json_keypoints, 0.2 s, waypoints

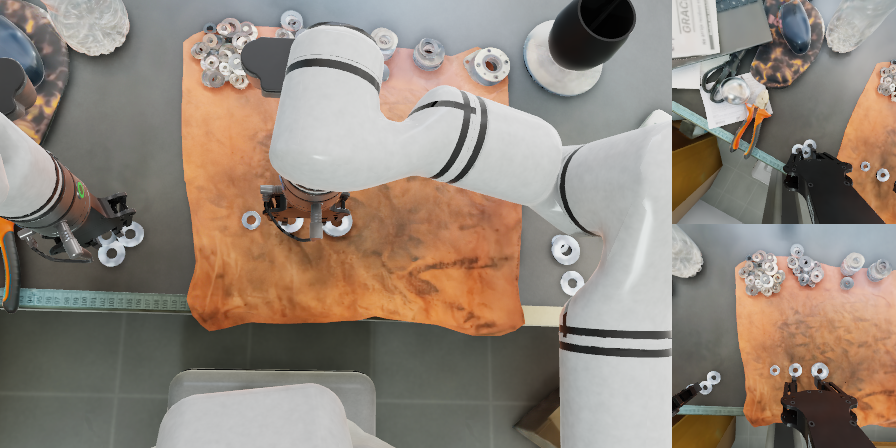R 294 -34 51, 0 0 -100, 0 -100 0, 39. L 274 184 46, 1 0 -100, 49 -87 0, 21. Camera 150 -1 698, 20 -10 -97, -2 -99 10
{"right": {"points": [294.6, -33.9, 171.0, 294.3, -4.4, 51.1, 294.3, -62.9, 50.9]}, "left": {"points": [273.7, 184.1, 165.8, 284.4, 166.3, 45.8, 264.3, 202.2, 45.8]}}

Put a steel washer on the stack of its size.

{"right": {"points": [281.8, -83.3, 176.0, 281.6, -54.1, 56.1, 281.4, -111.4, 55.8]}, "left": {"points": [274.9, 160.4, 169.8, 282.3, 144.5, 49.8, 267.1, 176.1, 49.8]}}
